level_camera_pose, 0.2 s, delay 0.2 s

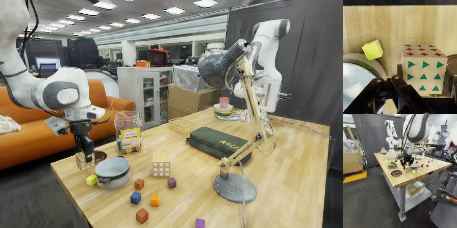R -338 368 596, -1 100 1, -72 -1 69, 54. Camera 440, 0 29 96, 100 -1 0
R416592399499600501428499569054

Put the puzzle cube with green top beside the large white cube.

R434578414501600501403500525014
